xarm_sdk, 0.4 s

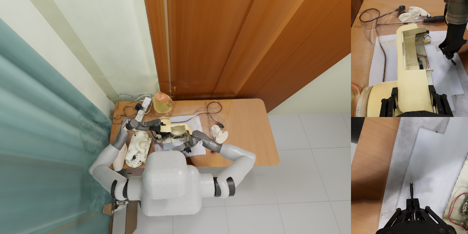R 255 -98 37, -11 23 -97, 90 43 0, 4. L 389 57 170, 6 -81 -59, -100 -8 1, 55. Camera 32 -19 1310, 37 -1 -93, -2 -100 0
right.set_servo_cartesian([255.1, -98.2, 36.7, 179.8, -14.8, 115.5])
right.set_gripper_position(45)
left.set_servo_cartesian([389.3, 56.9, 170.3, 179.5, -53.9, -85.2])
left.set_gripper_position(650)

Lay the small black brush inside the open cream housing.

right.set_servo_cartesian([253.8, -98.1, 45.2, 179.8, -15.0, 115.5])
right.set_gripper_position(0)
left.set_servo_cartesian([389.3, 57.0, 170.3, 179.6, -53.9, -85.3])
left.set_gripper_position(542)
